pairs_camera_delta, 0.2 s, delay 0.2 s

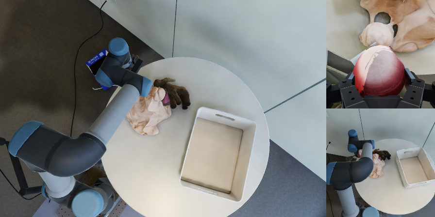R -181 -175 1224, 0 26 97, -49 84 -23, 63. Camera 1263, 0 -25 -97

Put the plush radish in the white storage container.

position x=+38 y=+12 z=-118 rotation rx=+0.6 ry=+0.2 rz=-0.1 grip=-40
